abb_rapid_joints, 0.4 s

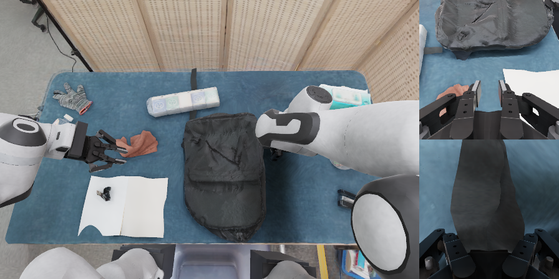R joints -2 17 6 -140 14 151 40, 455 -195 35, -11 14 -98, -99 4 12, 2. L joints -31 -9 65 -150 -36 117 97, 349 317 162, 5 -70 -71, -100 -7 0, 26. Camera 157 8 853, 36 4 -93, 7 -100 -1
T_ROB_R: MoveAbsJ [-1.5,17.4,6.4,-139.8,13.6,150.6,39.6], vmax, fine, tool0;
T_ROB_R: g_MoveTo 1.7;
T_ROB_L: MoveAbsJ [-31.5,-8.8,64.7,-149.8,-35.5,117.4,97.3], vmax, fine, tool0;
T_ROB_L: g_MoveTo 25.9;

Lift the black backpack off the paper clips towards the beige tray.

T_ROB_R: MoveAbsJ [-12.3,8.4,12.2,-136.2,38.3,124.4,11.4], vmax, fine, tool0;
T_ROB_R: g_MoveTo 0.1;
